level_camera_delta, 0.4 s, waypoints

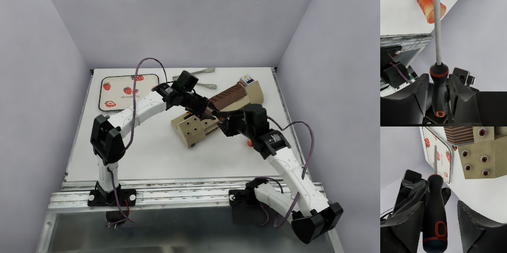R 142 703 448, -34 59 73, 6 79 -61, 44. L 119 715 479, 73 67 12, 44 -60 67, 24. Camera 958, 2 86 50, 100 -3 0

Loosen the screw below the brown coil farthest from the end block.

R499498501501500501499 L500500500500500500476
